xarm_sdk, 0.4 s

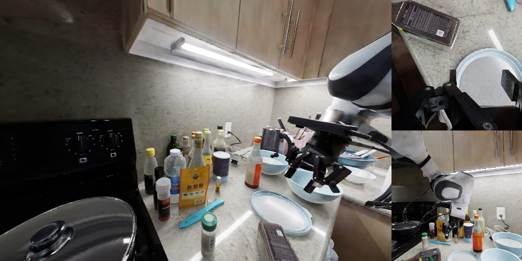R 482 -49 173, 22 37 -90, 91 -41 5, 59. Camera 378 394 393, 81 -54 -21, -55 -84 3
arm.set_servo_cartesian([481.8, -48.7, 172.9, 176.7, -25.1, 67.1])
arm.set_gripper_position(573)

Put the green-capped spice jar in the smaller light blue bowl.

arm.set_servo_cartesian([512.5, 15.5, 181.4, 177.5, -35.4, 70.9])
arm.set_gripper_position(583)
